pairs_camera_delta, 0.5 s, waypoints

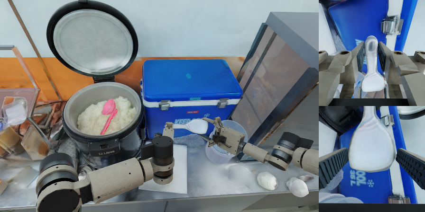R 194 94 816, -64 -31 70, 11 -94 -32, 74. L 44 93 796, 11 -32 94, 8 -94 -33, 21. Camera 988, 4 -66 -75

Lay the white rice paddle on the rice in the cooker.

R: position x=+45 y=+6 z=-7 rotation rx=+0.0 ry=+0.1 rz=+0.0 grip=+1 | L: position x=+0 y=+0 z=+0 rotation rx=+0.0 ry=+0.1 rz=-0.1 grip=-21
